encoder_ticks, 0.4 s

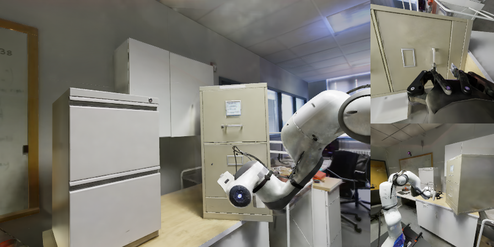R joints -11 2 1 -130 -117 136 45, 637 -245 215, 63 -74 -25, -17 18 -97, 53. Camera 46 512 526, 80 -60 3, -59 -80 -3
1918,2065,2059,571,715,3593,2560,53

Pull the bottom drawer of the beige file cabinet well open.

1915,2091,2059,585,654,3559,2606,53
